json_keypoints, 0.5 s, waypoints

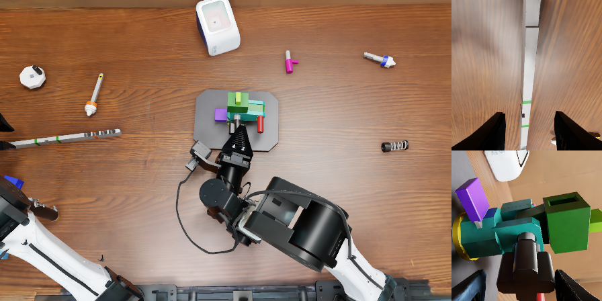R 357 6 71, 97 -25 -5, 0 -18 98, 51. L 359 533 75, 18 -23 -96, 98 15 15, 37. Camera 49 44 896, 31 -1 -95, -2 -100 0
{"right": {"points": [240.4, 35.5, 77.0, 356.4, 12.3, 35.9, 356.7, -0.9, 106.1]}, "left": {"points": [337.4, 560.8, 189.8, 387.3, 537.6, 79.3, 331.6, 528.8, 70.8]}}

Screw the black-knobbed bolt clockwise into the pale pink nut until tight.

{"right": {"points": [247.2, 37.9, 81.6, 363.5, 16.6, 40.0, 363.5, 1.7, 111.0]}, "left": {"points": [337.5, 560.7, 189.8, 386.7, 537.5, 79.3, 332.2, 528.9, 70.9]}}
